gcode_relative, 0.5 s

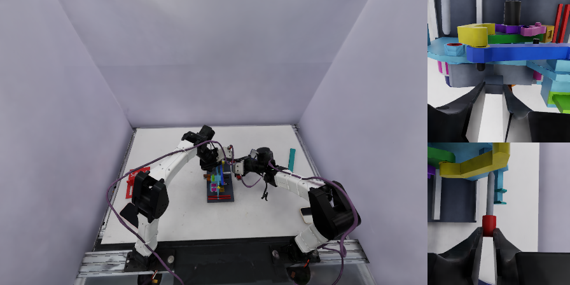R 399 -85 128, 42 80 -43, 70 1 71, 14. L 361 38 144, 0 -48 -88, -100 0 0, 22. Camera -55 41 878, 62 -2 -79, -4 -100 0

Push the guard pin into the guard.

T1 G91 G1 X0.2 Y-0.3 Z0.2 A0.0 B-0.2 C0.0 S0.0
T2 G91 G1 X0.0 Y0.0 Z0.0 A0.0 B0.0 C0.0 S10.0
